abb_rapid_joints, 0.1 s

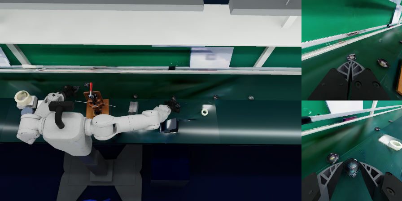R joints -40 -16 -22 -62 125 -20 -14, 380 -686 31, 58 -54 -61, -67 -75 3, 42. L joints 85 -61 -67 -84 -20 14 -19, 513 121 69, 72 -53 -45, -59 -81 0, 0. Camera -487 -469 1817, 45 0 -89, 1 -100 1
T_ROB_R: MoveAbsJ [-39.8,-16.4,-21.5,-62.2,125.3,-20.1,-13.8], vmax, fine, tool0;
T_ROB_R: g_MoveTo 41.9;
T_ROB_L: MoveAbsJ [85.0,-61.2,-66.9,-84.2,-20.4,13.6,-19.4], vmax, fine, tool0;
T_ROB_L: g_MoveTo 0.0;

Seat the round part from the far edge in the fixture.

T_ROB_R: MoveAbsJ [-34.9,-5.5,-23.2,-79.9,110.8,-21.5,-20.1], vmax, fine, tool0;
T_ROB_R: g_MoveTo 30.0;
